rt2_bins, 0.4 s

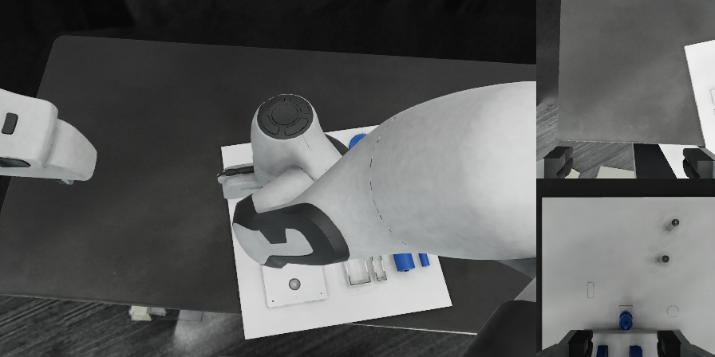R 403 27 76, 0 0 -100, 18 -98 0, 45. L 329 344 325, 1 1 -100, -3 -100 -1, 78. Camera 150 41 807, 35 1 -94, 3 -100 0

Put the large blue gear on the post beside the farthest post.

0 150 98 139 128 128 128 104 128 128 128 128 128 128 0
